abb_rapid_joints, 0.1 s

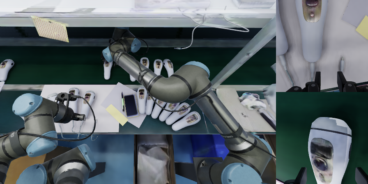R joints -48 -159 -28 -75 117 41, 697 215 49, -19 41 -89, 0 -91 -42, 77. L joints -64 -51 -151 -65 79 31, 271 313 94, 15 -16 -98, -10 -98 14, 30. Camera 77 4 757, 48 -1 -88, 0 -100 1
T_ROB_R: MoveAbsJ [-48.4,-158.7,-27.8,-75.4,117.1,40.9], vmax, fine, tool0;
T_ROB_R: g_MoveTo 77.0;
T_ROB_L: MoveAbsJ [-63.6,-50.7,-150.6,-65.4,79.4,31.0], vmax, fine, tool0;
T_ROB_L: g_MoveTo 30.2;

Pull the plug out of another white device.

T_ROB_R: MoveAbsJ [-48.3,-155.4,-30.0,-76.1,117.1,41.0], vmax, fine, tool0;
T_ROB_R: g_MoveTo 77.4;
T_ROB_L: g_MoveTo 29.7;
